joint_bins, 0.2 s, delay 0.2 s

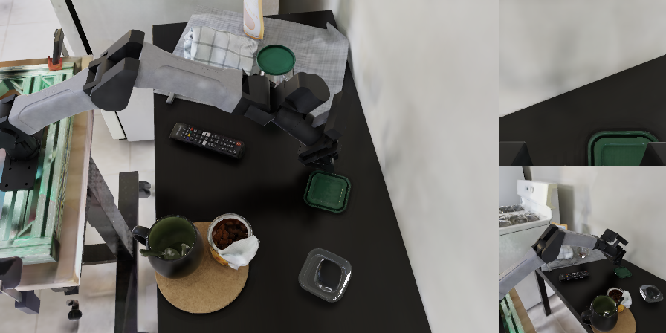R joints -5 153 129 -14 13 11, 663 -93 38, 75 -30 -59, -38 -93 -1, 33. Camera 448 -585 880, 4 51 -86, 100 -8 0

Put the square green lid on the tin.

128 128 126 130 128 128 110
